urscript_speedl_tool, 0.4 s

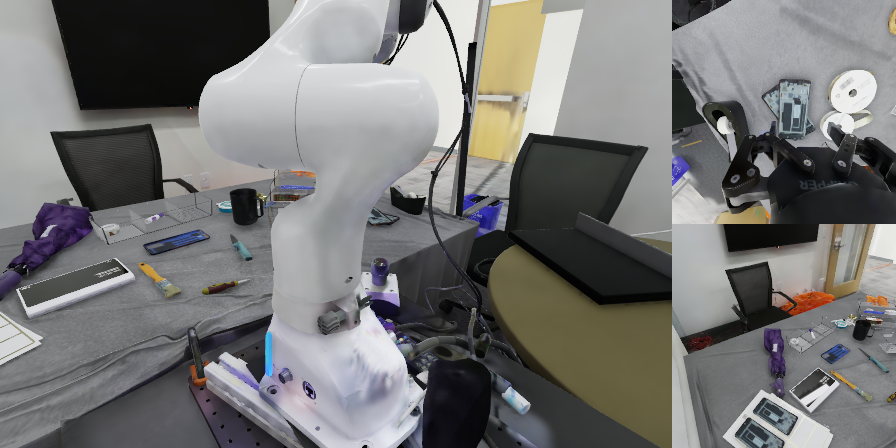R 120 331 1084, 1 100 0, -94 1 -33, 88. Camera 433, 0 38 92, 100 0 0

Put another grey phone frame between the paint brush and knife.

speedl(in_tool([0.002, 0.003, 0.061, 0.00, 0.01, 0.00]), a=5)
rq_move(0)
